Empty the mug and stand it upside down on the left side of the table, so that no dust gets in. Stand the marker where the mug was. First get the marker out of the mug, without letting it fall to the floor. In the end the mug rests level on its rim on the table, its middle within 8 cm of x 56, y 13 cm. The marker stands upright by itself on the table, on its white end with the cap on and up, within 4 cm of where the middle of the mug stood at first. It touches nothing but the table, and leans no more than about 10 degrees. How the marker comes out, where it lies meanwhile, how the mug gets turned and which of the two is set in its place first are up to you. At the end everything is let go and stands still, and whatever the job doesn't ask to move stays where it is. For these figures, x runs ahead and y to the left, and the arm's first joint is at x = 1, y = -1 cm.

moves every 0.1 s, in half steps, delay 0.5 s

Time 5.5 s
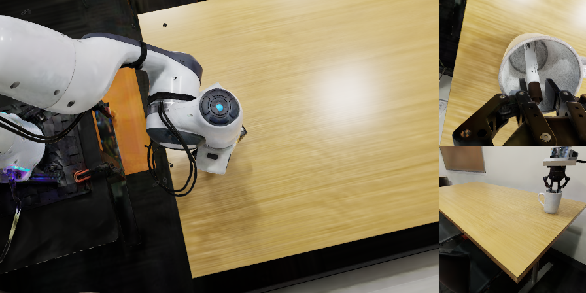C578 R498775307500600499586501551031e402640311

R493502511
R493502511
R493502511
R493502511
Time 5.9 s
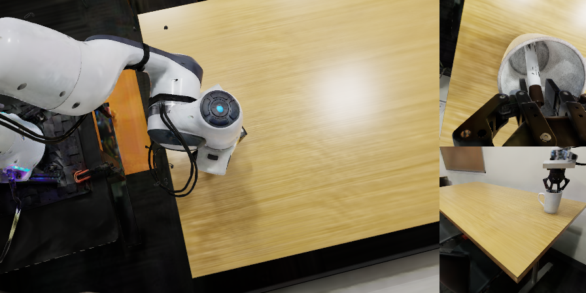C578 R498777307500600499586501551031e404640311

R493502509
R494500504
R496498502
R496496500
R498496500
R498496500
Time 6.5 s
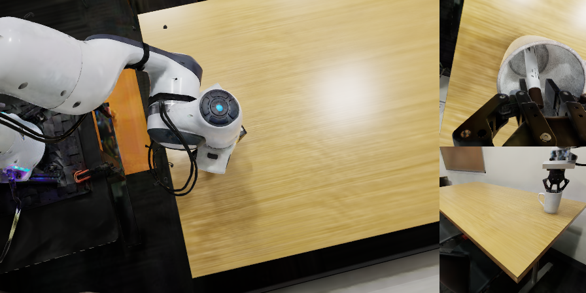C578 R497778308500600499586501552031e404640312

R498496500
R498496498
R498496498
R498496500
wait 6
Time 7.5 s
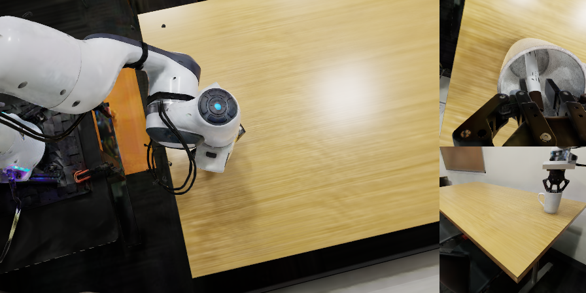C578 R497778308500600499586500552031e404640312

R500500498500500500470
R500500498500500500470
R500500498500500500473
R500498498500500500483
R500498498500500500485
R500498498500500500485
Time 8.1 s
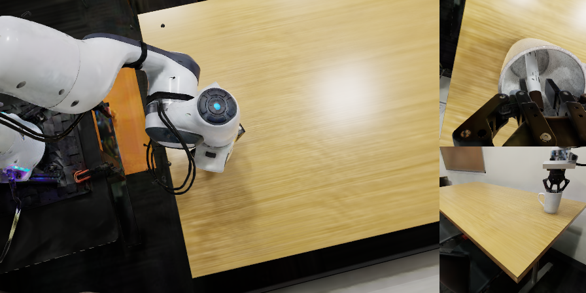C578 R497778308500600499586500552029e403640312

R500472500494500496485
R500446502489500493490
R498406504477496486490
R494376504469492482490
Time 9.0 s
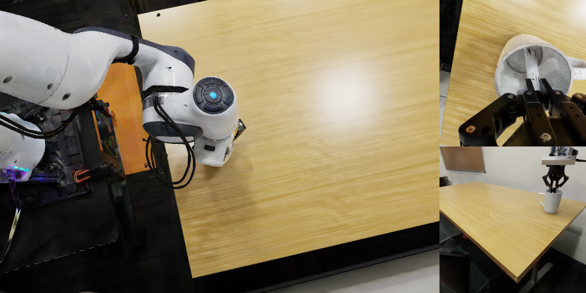C578 R498770309505600494585499552015e398638312

R565454482475488490490
R583484478480490493490
R603502479482488495490
R617512480484488495490
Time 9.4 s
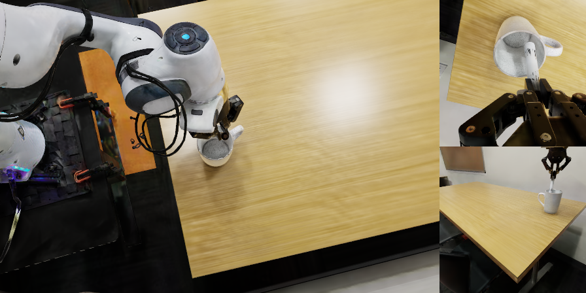C578 R499748312518596478582497557015e384632313

R629520479483486493490
R607520479486490495490
R601538477488488497490
R597552477488486495490
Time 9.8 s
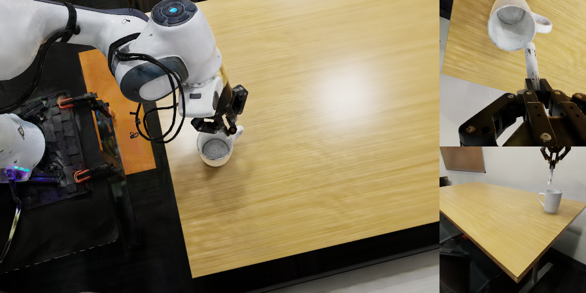C578 R504739311527592470578497562015e380631312

R601564477488482495490
R595582478488482495490
R587592478488482495490
R581600480488484495490
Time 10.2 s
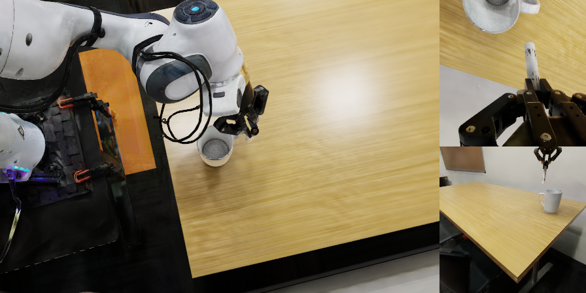C578 R516740310531589468575498566015e390634314

R565574484490488497490
R557576486492490497490
R553574486492492497490
R549574487492492495490
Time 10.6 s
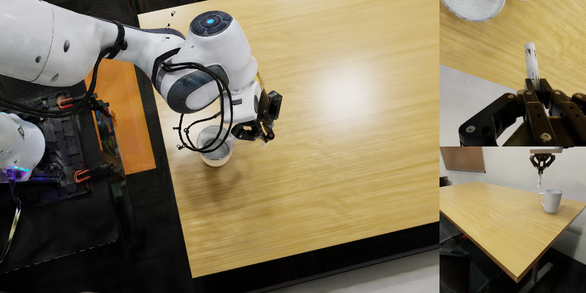C578 R525748309535588468571498571015e399638315

R541558487492494497490
R537554489494496496490
R534546492494496496490
R532544492494496496490
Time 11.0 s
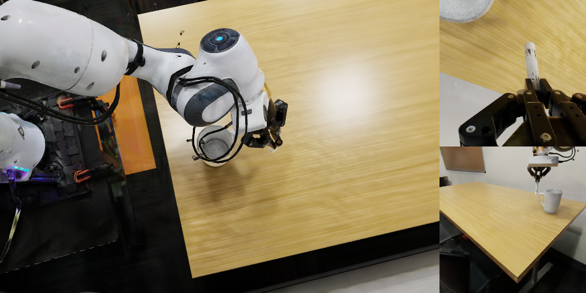C578 R531760308537587468567499574015e409643316

R527536490492496497490
R527534490492496497490
R527530490492496497490
R528528492494496496490
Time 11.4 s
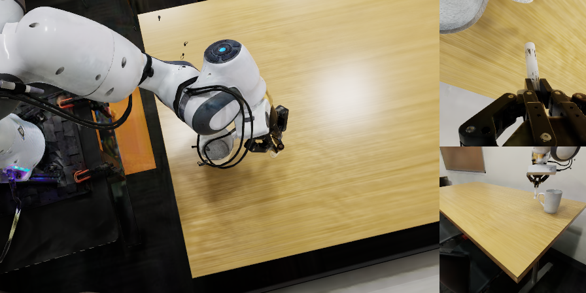C578 R533768308538587468566499575015e414647317

R527528490494496498490
R527528490494496498490
R527528490492496499490
R525524490492498497490
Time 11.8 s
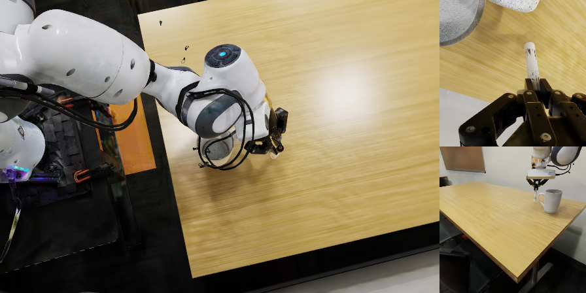C578 R533773308539587468566498575015e416649317

R525518490494498496490
R526514492494496496490
R525510490494496496490
R525510490492496497490
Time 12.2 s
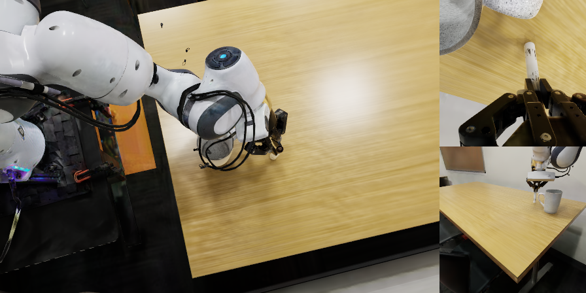C578 R533776308538587468566498575015e418651318

R525510490492496497490
R522510493494496498490
R516510497
R510506497
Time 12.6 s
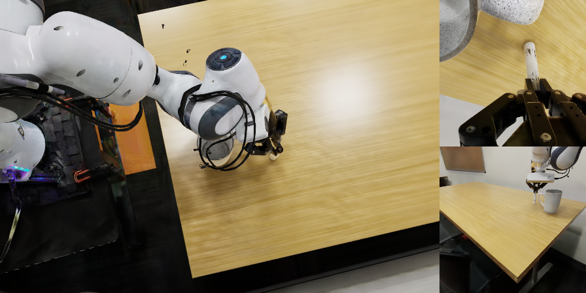C578 R533777308538587468566498575015e419652318

R504502498
hold
R496502500
R494502500
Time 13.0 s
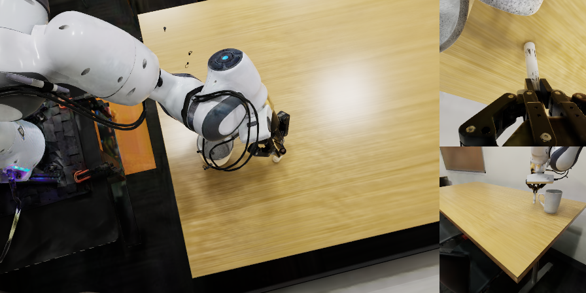C578 R536778307540585466565500576015e420653319

R494502500
R494502500
R494502500
R494502500
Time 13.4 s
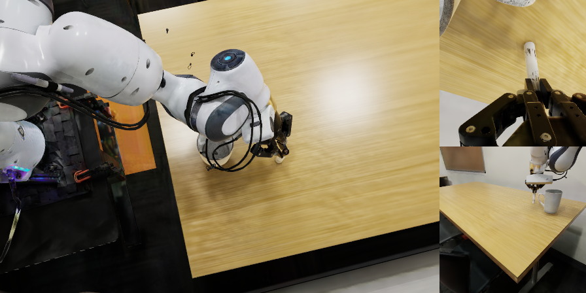C578 R537778307540585466565500576015e421654319

R494502500
R494502500
R494502500500500500529
R494500500500500500529
R494500500500500500528
R500496500500500500519
R504490500500502498509
R504488500
R496466506
R489444513
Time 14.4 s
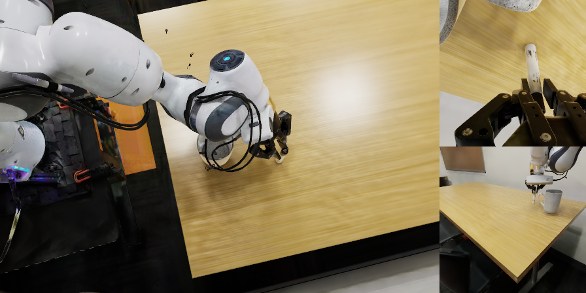C578 R536779307540585466565500576030e421654319

R479414519502498502500
R465394520502496506500
R457370517507488516500
R453354515509478521500
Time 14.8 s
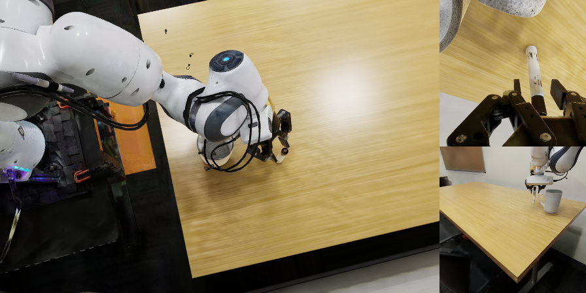C578 R536779307540585466565500576045e421654319

R451350511514470529500
R448356508514464533500
R447392512517460537500
R451426519517456537500
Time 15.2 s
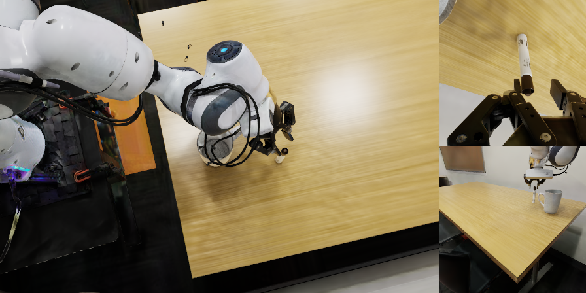C578 R537769310542585468564498577044e416649319

R458462525515454539500
R466488528515452539500
R470500532515452539500
R476502534515454541500
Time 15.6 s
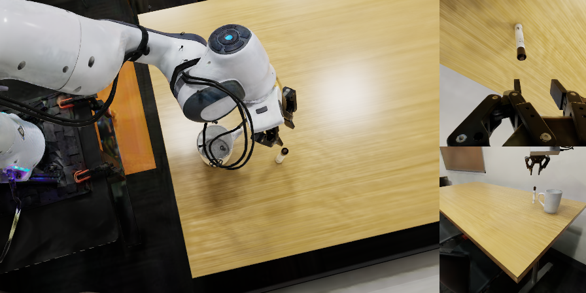C578 R534747311537590478554499584044e405641314

R480504535515454541500
R486504535515454541500
R488504537513454541500
R488502537513454541500
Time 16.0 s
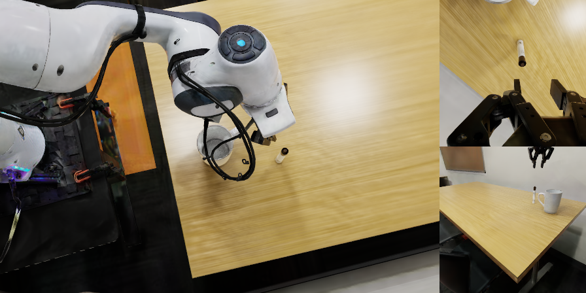C578 R528740312524596489536501593044e400638312

R489502539511454541500
R489500539511454541500
R488498537509454541500
R488498535507454542500
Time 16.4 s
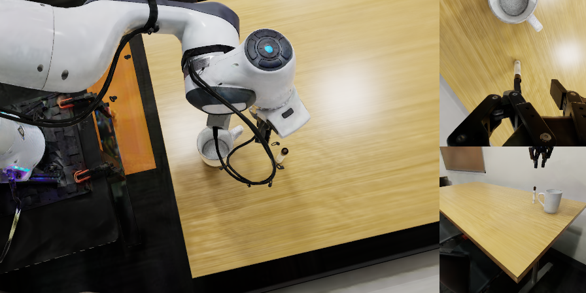C578 R523740314509599494519504598044e403640311

R490498531503454540500
R490496531501452540500
R490508531497452540500
R490520529497452540500
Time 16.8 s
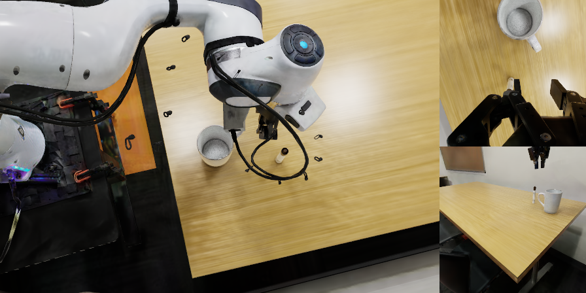C578 R519741317489599495496505600044e410645311

R492548527496458534500
R496572522498464530500
R495582518498470526500
R495580514500474524500
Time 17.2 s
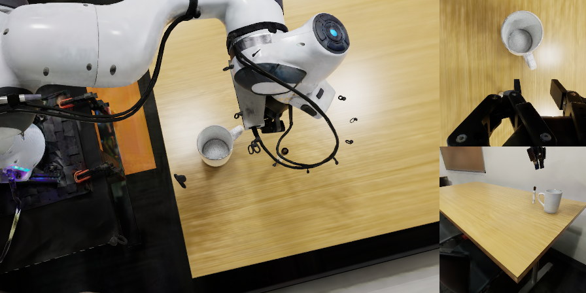C578 R516741319472596489476504597044e418651313

R495568512501478520500
R495554512501482518500
R497540510503486514500
R499530510503488512500
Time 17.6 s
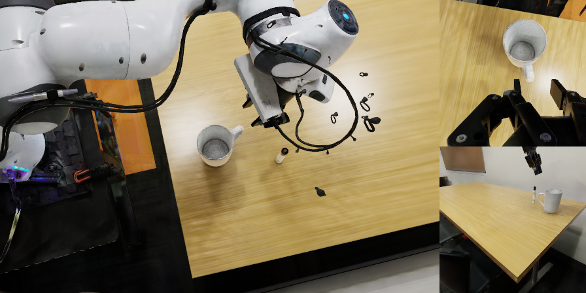C578 R515749322462590478458505591044e426659316

R499522510505488512500
R501516510505490510500
R501514510505490510500
R499512510505490510500
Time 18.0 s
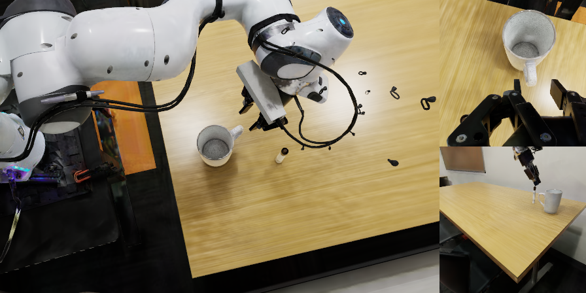C578 R514761322458586472451504587044e431666319

R499514510505490510500
R499514510505490510500
R499510508505492508500
R501504508505492508500
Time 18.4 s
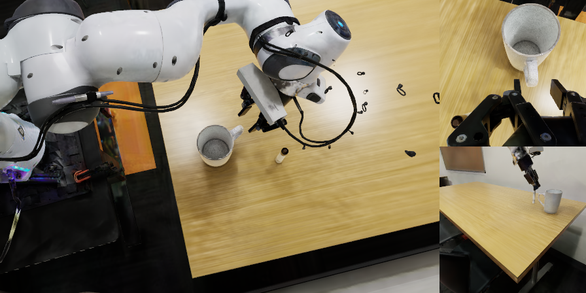C578 R513766323456585470448504586044e433669319

R501498508505494508500
R503496508506494506500
R501494508506494506500
R501494508506494506500
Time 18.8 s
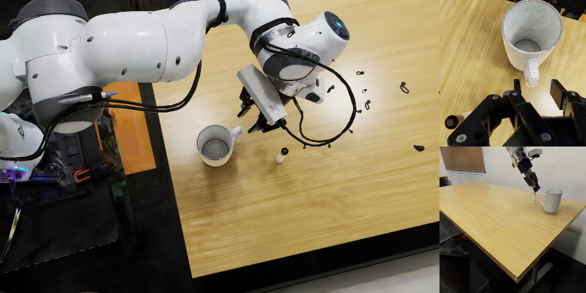C578 R513769323455584468447504585044e434671320

R499494508504496506500
R497496508504498506500
R496500506
R498502506
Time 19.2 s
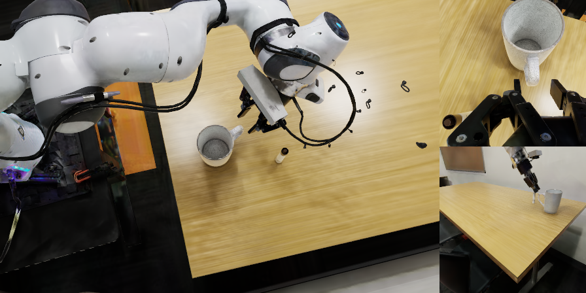C578 R513769323455584468446503584044e434672320

R498502506
R496500506
R496500506
R496498504
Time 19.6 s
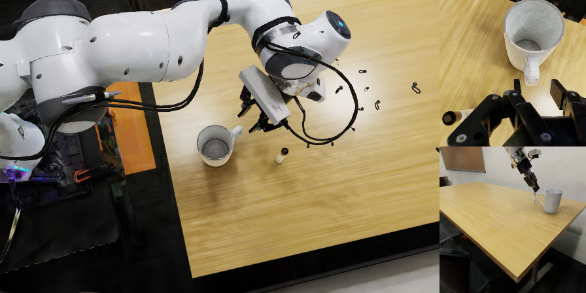C578 R513769323455583468444502583044e435672320

R498498502
hold
hold
hold
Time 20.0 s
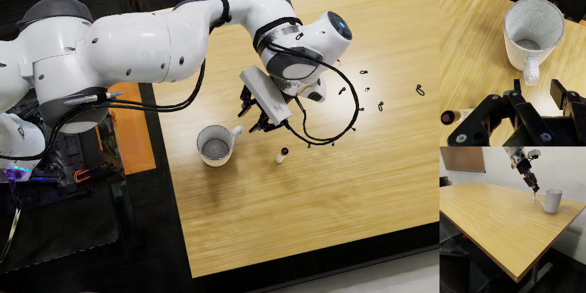C578 R513769323454583468444500583044e435673321

R487514491
R479526483500502500500
R479528483
R477534484
R479534485
R479534487
R479528487
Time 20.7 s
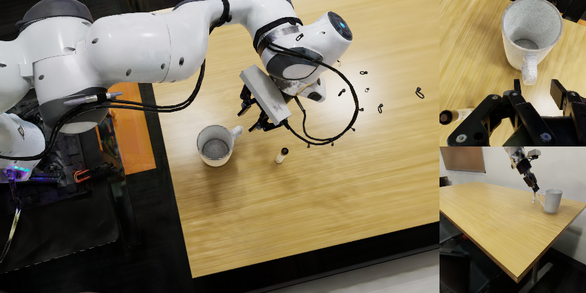C578 R513769323453583469444500583044e435673320

R483518491500502494500
R485514491500502494500
R485512491498502494500
R483512491497502492500
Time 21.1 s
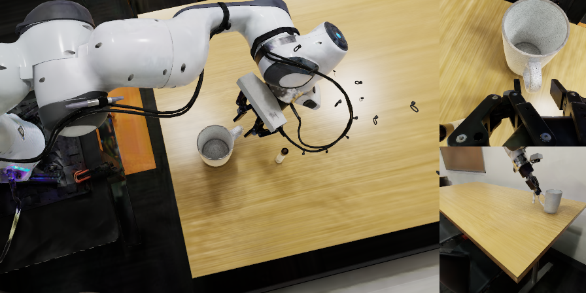C578 R510774321451582470445498583044e435673319

R483514491497502492500
R483514491497502492500
R487508491498502494500
R489504493498502494500
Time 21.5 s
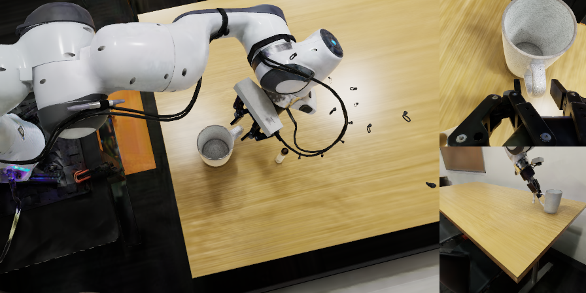C578 R509777320451582470445498583044e435673318

R492500495497502492500
R494500494497502492500
R494500494497502492500
R494500494497502492500
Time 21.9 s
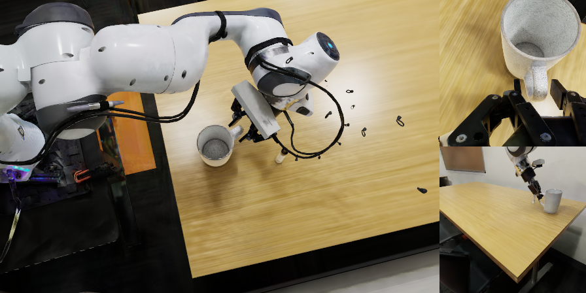C578 R508779320451582470445497583044e435672318

R490500495
R488500495
R490502495
R494504496
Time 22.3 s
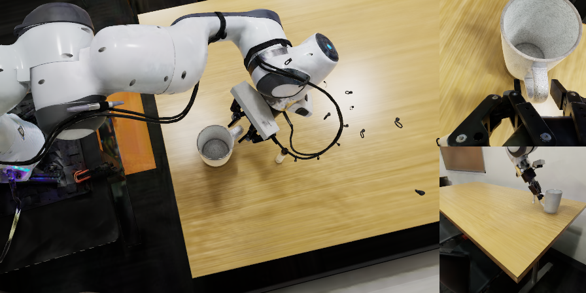C578 R508780319451582470445497583044e435672318

R498504496
R502504496
R504502498
R506500500
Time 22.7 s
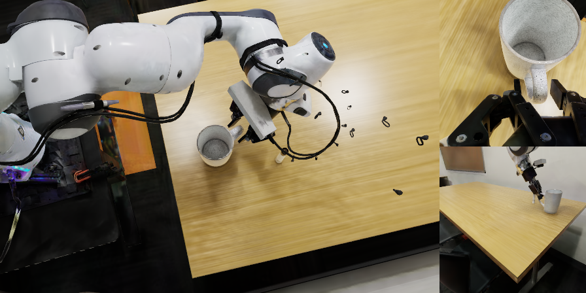C578 R507779319454584471446499584044e433669317

R506500500
R506500500
R506500500
R506500500
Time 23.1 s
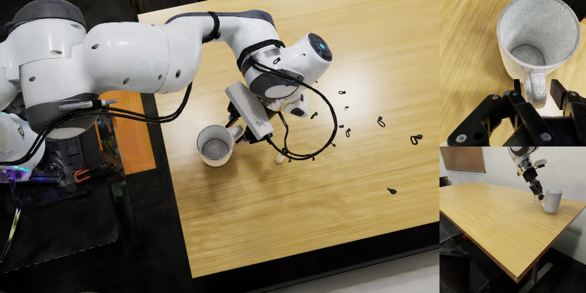C578 R506779319454583470446500584044e433668317

R506500500
R506500500
R504500500498498500460
R504502500498498502460
R502502500500500502460
R500502500500500502470
R500502498500500502479
R498502498500500502484
R498502498500500502484
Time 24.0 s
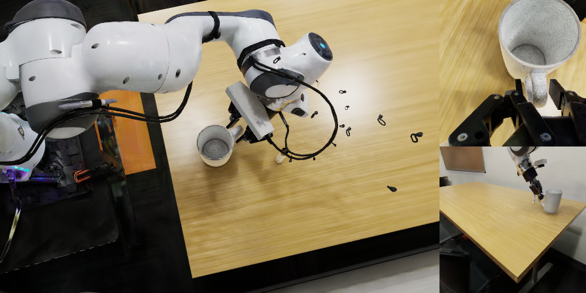C578 R506779319454584470445500584036e433668317

R498502498500500502484
R496488502502496500490
R494472506506492496490
R491460517511480487490
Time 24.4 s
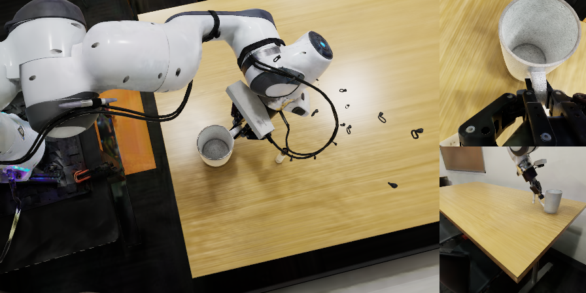C578 R507779319454584470445501584016e433669318

R488446527517472479490
R478434538522464472490
R465424542526458470490
R451424545528456470490
R441426548528456470490
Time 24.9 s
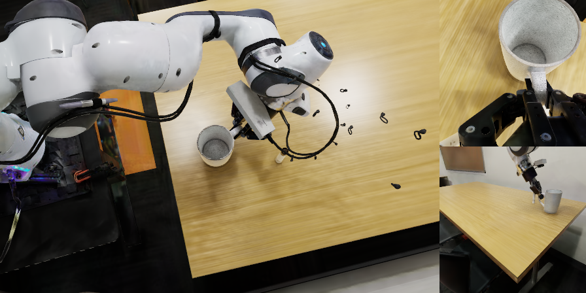C578 R507779319455584470444500583016e432668318

R434434555530456472490
R428442563532456474490
R425450573536458475490
R425454577539460477490
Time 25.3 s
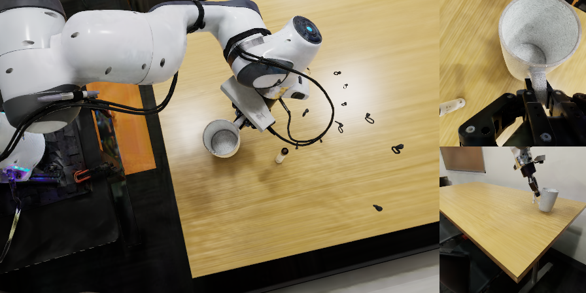C578 R510774325470591473432499573016e426659317

R425456579539460479490
R427458579537460479490
R440466554527472484490
R444468554527472484490
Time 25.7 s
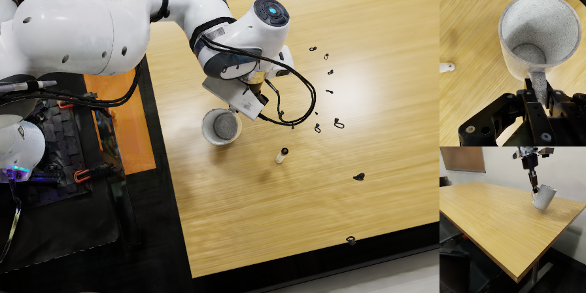C578 R507768333485597480419500558016e415648315

R446470560529470484490
R455472545525476486490
R453474551525474486490
R452474557529472486490
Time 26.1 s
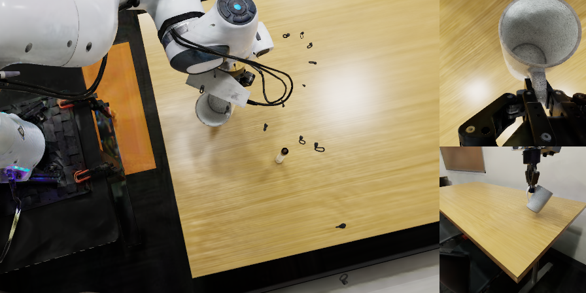C578 R500764348496600499407497538016e404640315

R459476545523478486490
R457480549525476488490
R456480555529472488490
R463482541523480490490
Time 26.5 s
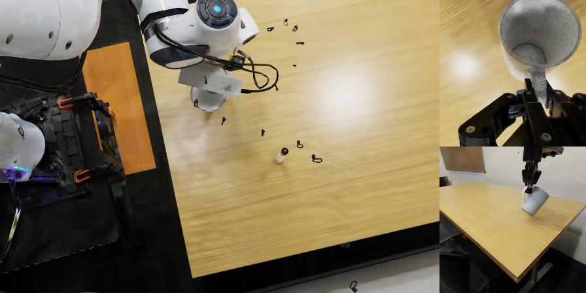C578 R495763357499599511403496525016e399638316

R463484547525478490490
R459486553528474492490
R456488565534468494490
R453494569536464498490
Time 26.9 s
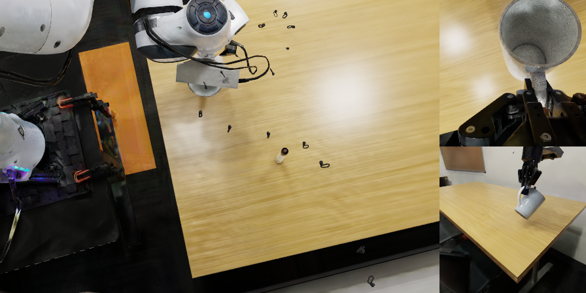C578 R490761367499597524401496511016e396637316

R454500567538462501490
R460504567540462505490
R470506564543462507490
R478508564543462511490
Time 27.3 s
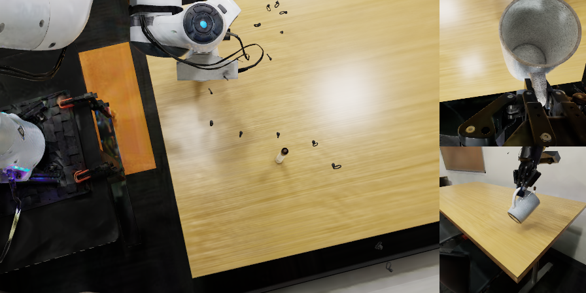C578 R485760377495592539400497494016e396637317

R484510557543464513490
R488510555543464515490
R491512549539468515490
R495512542535472514490
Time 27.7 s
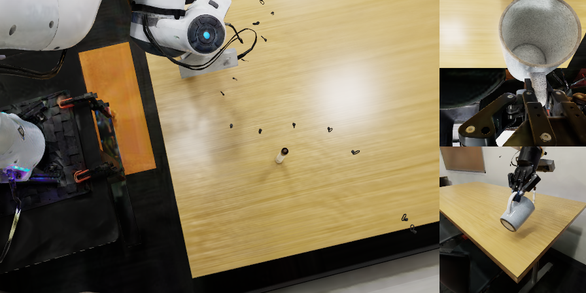C578 R478762387484584552404498473016e400638316

R498522530525482510490
R499528520517488507490
R499520510510492503490
R496514506506496502490
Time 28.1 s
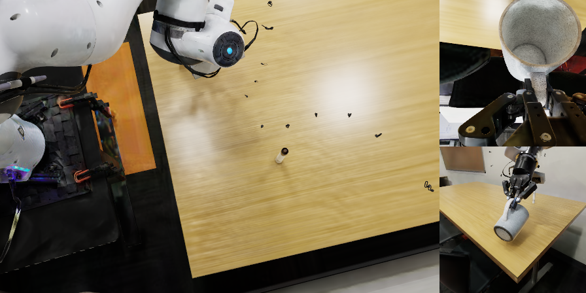C578 R474765393469574560410498456016e409644313

R496508504
R496502500
R494502500
R492502499
